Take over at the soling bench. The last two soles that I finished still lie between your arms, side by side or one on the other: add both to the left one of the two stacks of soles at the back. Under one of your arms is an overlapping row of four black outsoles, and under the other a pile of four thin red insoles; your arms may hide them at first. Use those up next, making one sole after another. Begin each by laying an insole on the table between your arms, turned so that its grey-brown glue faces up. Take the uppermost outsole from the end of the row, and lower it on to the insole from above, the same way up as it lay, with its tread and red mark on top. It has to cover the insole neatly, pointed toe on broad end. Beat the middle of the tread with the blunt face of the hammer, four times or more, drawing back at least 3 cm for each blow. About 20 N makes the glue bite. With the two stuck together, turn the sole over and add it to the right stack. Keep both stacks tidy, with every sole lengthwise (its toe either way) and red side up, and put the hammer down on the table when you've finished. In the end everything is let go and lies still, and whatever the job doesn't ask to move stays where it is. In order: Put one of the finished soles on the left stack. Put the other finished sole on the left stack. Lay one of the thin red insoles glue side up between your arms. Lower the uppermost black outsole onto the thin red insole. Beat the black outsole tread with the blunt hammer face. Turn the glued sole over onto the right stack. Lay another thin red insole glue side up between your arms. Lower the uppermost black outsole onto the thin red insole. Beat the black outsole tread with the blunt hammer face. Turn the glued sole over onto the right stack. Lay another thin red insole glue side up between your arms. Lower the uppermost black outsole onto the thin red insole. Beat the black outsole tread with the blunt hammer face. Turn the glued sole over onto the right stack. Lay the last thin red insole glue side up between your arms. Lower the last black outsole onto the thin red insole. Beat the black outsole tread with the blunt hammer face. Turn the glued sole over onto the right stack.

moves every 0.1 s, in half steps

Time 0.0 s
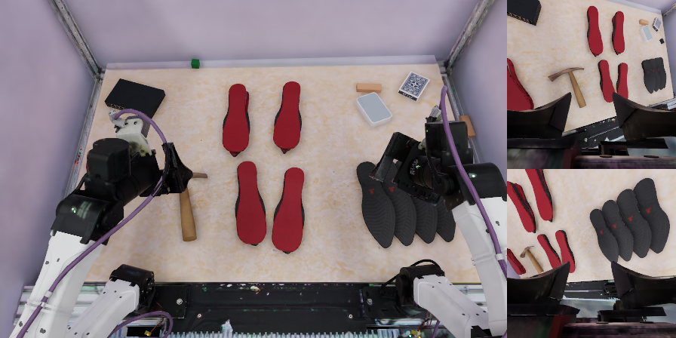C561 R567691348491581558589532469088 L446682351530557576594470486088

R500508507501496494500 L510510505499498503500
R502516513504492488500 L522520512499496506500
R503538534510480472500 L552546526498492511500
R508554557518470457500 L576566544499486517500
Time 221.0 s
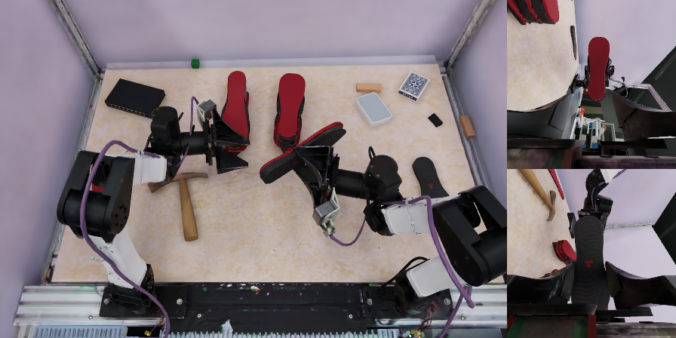C561 R512690361403499522503400507064 L488695370599510513509401506087

R424486478517476496490 L533454467513508480500
R456486488513486498490 L511464495513500487500
R485476503513496501490 L502476506509498492500
R492468510514498503490 L500488507504498495500
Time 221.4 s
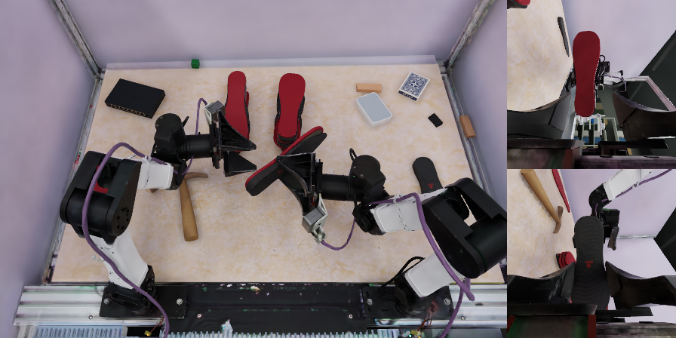C561 R503692356401502512499400506064 L492690364600502508502400501087

R494468509514496503490 L500492507
R492466505515496505490 L500494507
R493468504513496506490 L502496506
R496478501509496503490 L502500506
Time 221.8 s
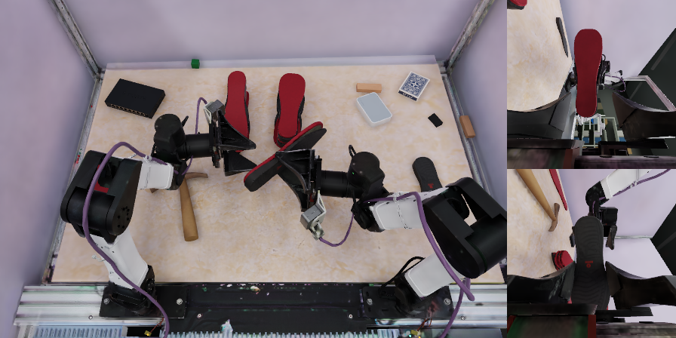C561 R502690358401501513499400502064 L492690365600501508501400500087

R498486497507496503490 L501500504
R499488496504496502490 L501498504
R499492496 L499498503
R501492497
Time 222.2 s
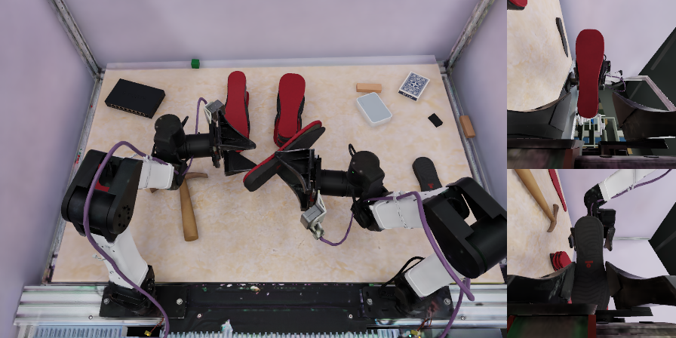C561 R502689357401501511500400501064 L492690365600501508501400500087

R502492499
R501492502
R501494502
R501494502
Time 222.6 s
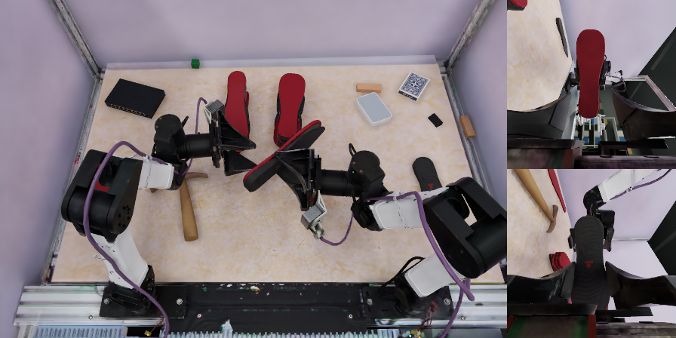C561 R501689357401500510500400500064 L493690365600501508501400500087

R501496502
hold
hold
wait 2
L510500489503498498500
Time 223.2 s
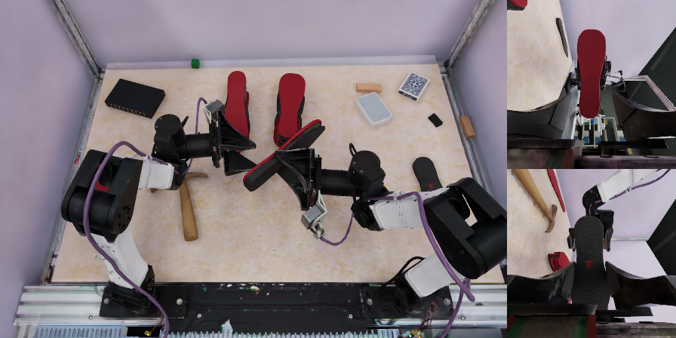C561 R502688357401500510500400500064 L493690365600501508501400500087

L519502478
L518502476
L521502470
L521498467503500498500
